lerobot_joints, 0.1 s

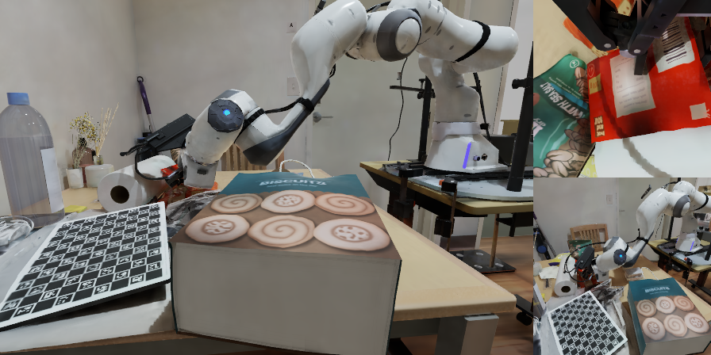R joints 18 72 -12 -59 -61 126 -89, 821 -23 48, 38 -76 -52, 66 62 -42, 41. Camera 694 808 230, -14 -97 -21, -99 14 -1
{"j1.pos": 17.7, "j2.pos": 72.1, "j3.pos": -12.1, "j4.pos": -58.5, "j5.pos": -61.2, "j6.pos": 126.2, "j7.pos": -89.4, "grip.pos": 46}

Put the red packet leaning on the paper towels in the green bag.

{"j1.pos": 19.8, "j2.pos": 64.9, "j3.pos": -11.1, "j4.pos": -67.5, "j5.pos": -58.8, "j6.pos": 119.0, "j7.pos": -94.4, "grip.pos": 0}
